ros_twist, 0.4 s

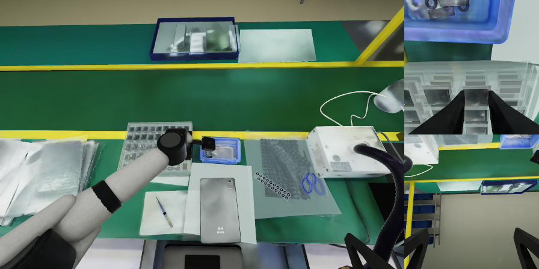R 279 -262 380, 79 -3 -61, 5 100 1, 89. L 537 57 50, 0 0 -100, -100 -1 0, 24. Camera 298 -26 652, 47 3 -88, 1 -100 -3

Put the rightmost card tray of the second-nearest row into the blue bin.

right_twist: {linear: {x: 0.000, y: 0.000, z: 0.000}, angular: {x: 0.00, y: 0.00, z: 0.00}}
right_gripper: {position: 0.089}
left_twist: {linear: {x: -0.001, y: -0.001, z: 0.019}, angular: {x: 0.00, y: 0.00, z: 0.00}}
left_gripper: {position: 0.021}
